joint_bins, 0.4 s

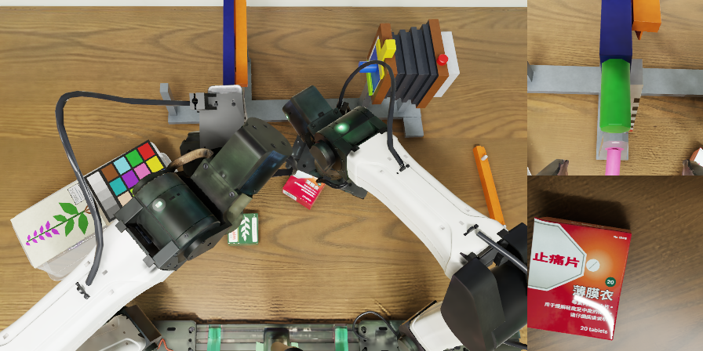R joints 34 97 77 -64 11 55, 295 -93 132, 19 -9 -98, -41 -91 0, 95. L joints -48 73 82 -59 -33 -38, 283 76 312, 77 -1 -64, 3 -100 5, 41. Camera 22 31 890, 33 -1 -94, 0 -100 1

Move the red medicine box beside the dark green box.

124 158 159 108 106 137 255 127 129 129 127 127 127 107
